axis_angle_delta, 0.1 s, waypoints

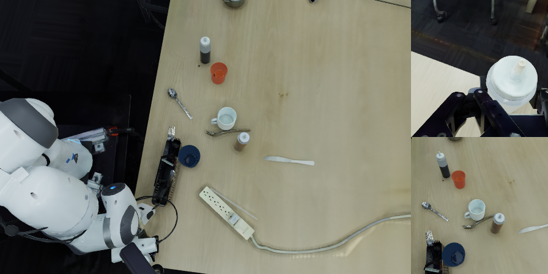R 304 -349 111, 18 -68 -71, -97 -25 0, 48. Camera 513 -163 1166, 0 24 -97, 100 1 0

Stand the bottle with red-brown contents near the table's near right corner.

position: 0.0 0.1 0.0; rotation: 0.24 0.68 0.70 0.5; gripper: 0.9
